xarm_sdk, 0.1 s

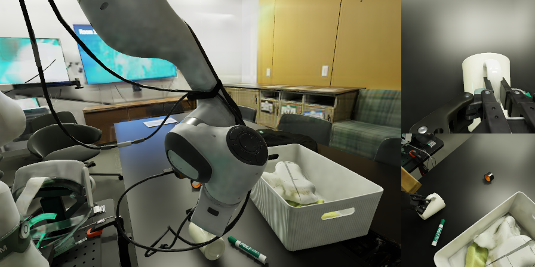R 442 -8 113, 0 55 -83, 100 -2 -1, 14. Camera 278 -429 508, 34 89 -30, 93 -37 -6
arm.set_servo_cartesian([441.7, -7.5, 112.9, -179.2, -33.4, 88.5])
arm.set_gripper_position(137)

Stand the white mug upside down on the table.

arm.set_servo_cartesian([437.8, 31.1, 129.1, -180.1, -12.8, 88.3])
arm.set_gripper_position(0)
